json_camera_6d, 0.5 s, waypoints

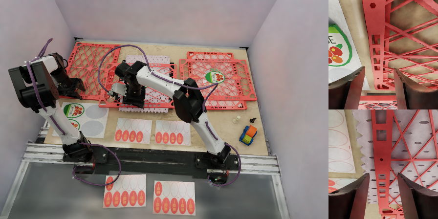R -119 -37 913, -19 45 87, -2 -89 46, 47. L -450 -83 969, -2 46 89, 7 -89 46, 48. Camera 867, 2 -46 -89
{"right": {"position": [-0.119, -0.037, 0.913], "rotation": [-0.982, -0.074, -0.175, -0.015, -0.888, 0.459], "gripper": 0.047}, "left": {"position": [-0.450, -0.083, 0.969], "rotation": [-0.997, -0.073, 0.019, 0.073, -0.887, 0.457], "gripper": 0.048}}

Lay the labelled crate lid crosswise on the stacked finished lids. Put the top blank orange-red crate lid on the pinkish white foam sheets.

{"right": {"position": [-0.120, -0.030, 0.926], "rotation": [-0.982, -0.088, -0.166, 0.002, -0.888, 0.460], "gripper": 0.048}, "left": {"position": [-0.449, -0.076, 0.980], "rotation": [-0.996, -0.082, 0.020, 0.082, -0.885, 0.458], "gripper": 0.048}}
